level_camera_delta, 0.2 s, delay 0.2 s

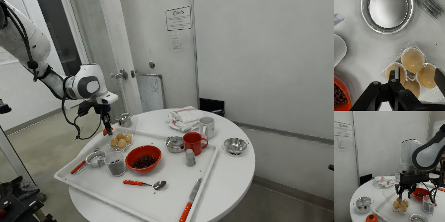R -356 462 800, -1 100 -1, -37 1 93, 51. Camera 585, -6 43 90, 99 13 0

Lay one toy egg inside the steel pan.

R500555503501503499501
